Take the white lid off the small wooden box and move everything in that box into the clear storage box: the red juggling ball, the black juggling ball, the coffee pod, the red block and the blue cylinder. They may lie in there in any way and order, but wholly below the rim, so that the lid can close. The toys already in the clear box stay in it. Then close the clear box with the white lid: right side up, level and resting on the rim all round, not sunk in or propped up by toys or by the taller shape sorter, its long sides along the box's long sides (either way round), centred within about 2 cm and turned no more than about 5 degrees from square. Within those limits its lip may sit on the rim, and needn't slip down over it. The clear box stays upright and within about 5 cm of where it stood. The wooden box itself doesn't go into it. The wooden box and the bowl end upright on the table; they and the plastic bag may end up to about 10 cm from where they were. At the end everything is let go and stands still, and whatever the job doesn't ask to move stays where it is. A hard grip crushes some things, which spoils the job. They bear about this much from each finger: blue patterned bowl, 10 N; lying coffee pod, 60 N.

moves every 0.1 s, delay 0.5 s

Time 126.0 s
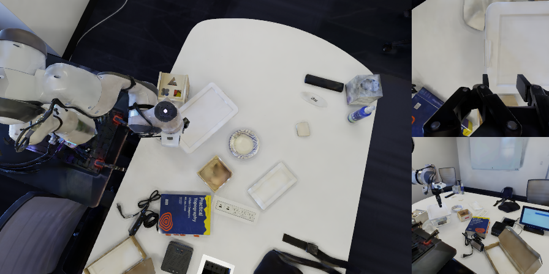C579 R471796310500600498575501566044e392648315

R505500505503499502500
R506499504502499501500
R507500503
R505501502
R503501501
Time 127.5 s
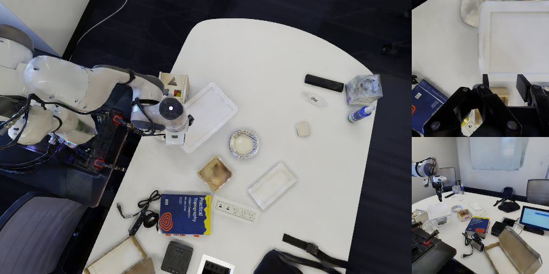C579 R475789311499600500575500566044e387646316

hold
hold
hold
hold
hold
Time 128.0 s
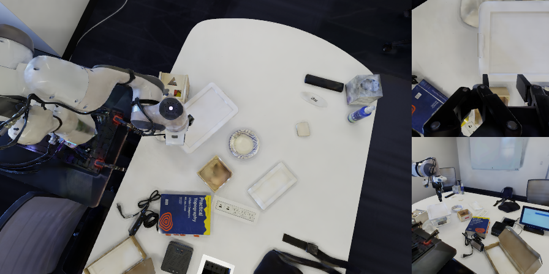C579 R475789311499600500575500566044e387646316

hold
hold
hold
hold
R498501500
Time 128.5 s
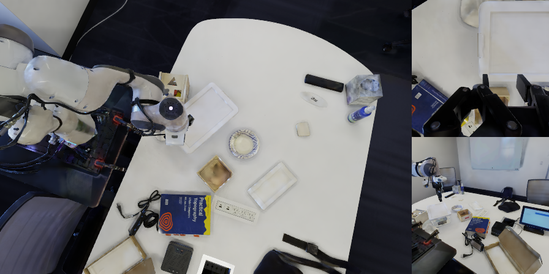C579 R475788311499600500575500566044e387646316

done
